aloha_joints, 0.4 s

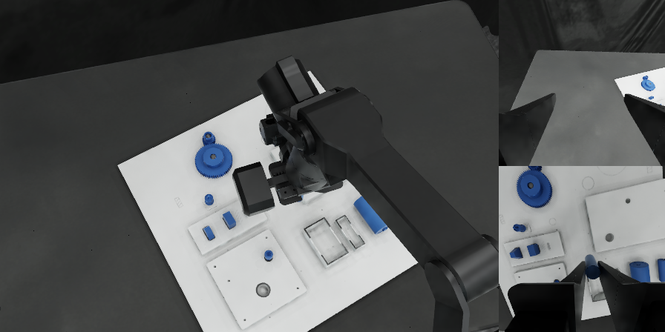R joints 11 116 98 -62 1 8, 418 -171 98, 17 1 -99, 6 -100 0, 13. L joints 0 70 74 -44 1 0, 354 252 291, 78 -1 -63, -1 -100 0, 86. Camera 156 -34 759, 43 -11 -90, -26 -97 -1
[0.003, 1.217, 1.300, -0.766, 0.010, 0.008, 1.00, 0.195, 2.017, 1.704, -1.086, 0.025, 0.138, 0.15]

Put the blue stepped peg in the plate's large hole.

[0.003, 1.217, 1.300, -0.766, 0.010, 0.008, 1.00, 0.460, 1.781, 1.306, -0.926, 0.033, 0.224, 0.00]
